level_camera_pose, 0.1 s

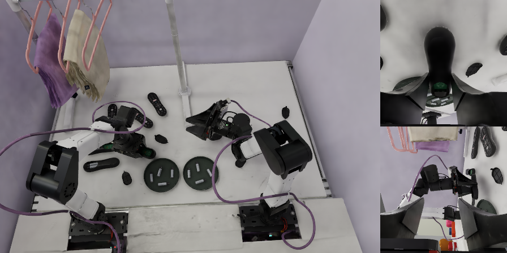R -9 797 475, -91 -2 42, -1 100 2, 65. L -212 926 427, 5 99 16, 33 -17 93, 41. Camera 967, -1 86 50, 100 1 0
R498699369409498542499600502065 L447732357505599516533483593041

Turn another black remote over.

R498699369409498542499600502066 L443737357483599502534503594026
